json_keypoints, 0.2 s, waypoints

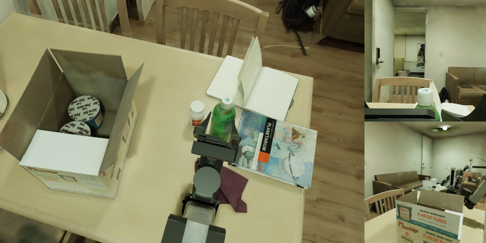R 551 5 182, 95 1 31, 1 -100 1, 59. Camera 145 0 814, 50 14 -85, 27 -96 0
{"arm": {"points": [437.4, 3.9, 144.8, 551.0, 44.8, 182.2, 551.7, -34.2, 182.8]}}

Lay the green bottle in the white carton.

{"arm": {"points": [445.6, 3.8, 149.5, 556.5, 44.2, 194.6, 557.3, -34.8, 194.2]}}
